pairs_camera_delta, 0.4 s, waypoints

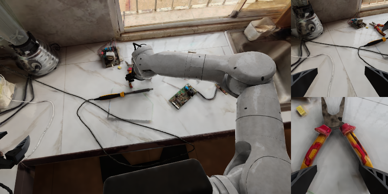R -31 -97 812, -15 8 99, 90 -40 17, 69. L -428 132 522, 15 -50 85, 98 17 -7, 90. Camera 733, 0 -38 -92

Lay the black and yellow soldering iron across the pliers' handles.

R: position x=+0 y=-11 z=-26 rotation rx=+0.1 ry=-0.1 rz=+0.1 grip=+1
